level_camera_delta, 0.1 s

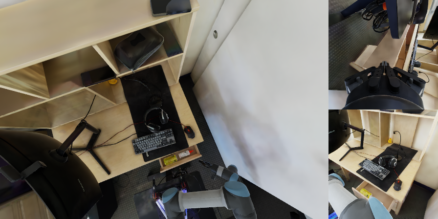R 320 1241 -270, -79 52 34, -51 -85 12, 1. Camera 1178, 0 99 16, 100 0 0

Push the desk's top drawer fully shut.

R500586503532488508499
